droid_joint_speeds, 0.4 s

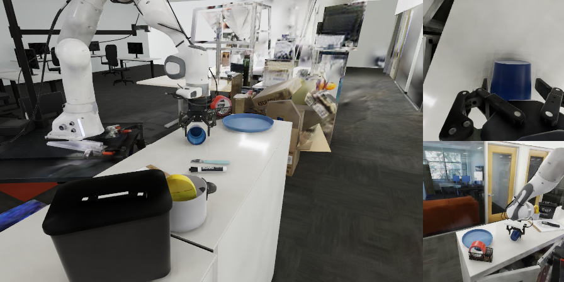R joints 31 26 -40 -135 31 151 51, 485 -110 21, -3 -1 -100, 100 6 -3, 84. Camera 496 -1098 409, 5 92 -38, 100 -5 0

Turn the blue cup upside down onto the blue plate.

[0.68, 0.34, -0.43, -0.09, -0.34, 0.20, 0.63, 0.00]
